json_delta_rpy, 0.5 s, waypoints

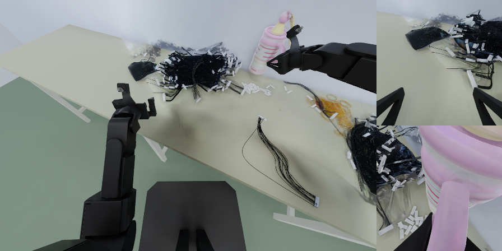R 710 -336 127, 75 32 -58, 48 -86 15, 16. L 559 218 61, 94 -1 -33, -1 -100 3, 99. Base. Camera 218 24 437, 50 0 -86, -1 -100 0

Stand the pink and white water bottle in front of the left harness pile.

{"right": {"position": {"x": -159.5, "y": 109.2, "z": 7.3}, "rotation": {"roll": 0.0, "pitch": -0.7, "yaw": 6.6}, "grip": 0.00}}
